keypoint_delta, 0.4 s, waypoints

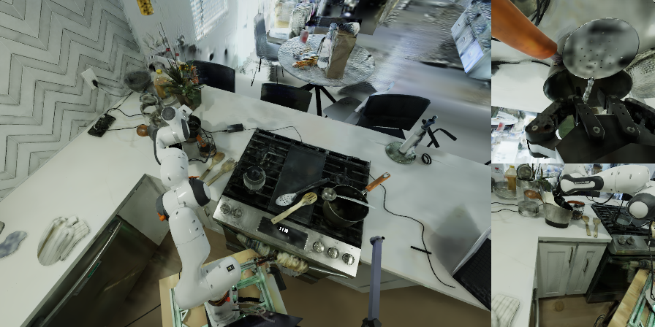R -376 965 968, -2 81 58, -100 2 -7, 30. Camera 1097, 0 82 57, 100 0 0

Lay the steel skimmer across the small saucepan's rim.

R502452481509501500491501499
